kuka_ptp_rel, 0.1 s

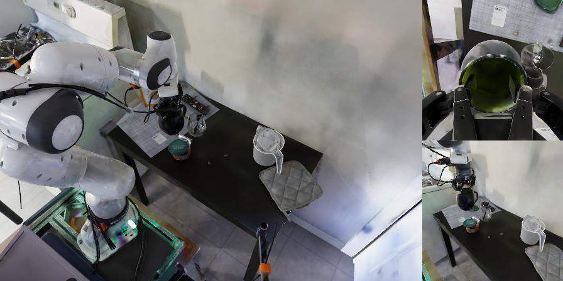R joints 18 -27 -10 -153 -5 127 97, 382 57 263, 2 3 -100, 100 7 2, 50. Camera -161 -544 1080, 51 38 -78, 60 -80 0

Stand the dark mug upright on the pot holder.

PTP_REL {A1 -1.24, A2 1.26, A3 -2.20, A4 1.52, A5 -0.57, A6 -0.06, A7 -3.69}
GRIP(70.0)
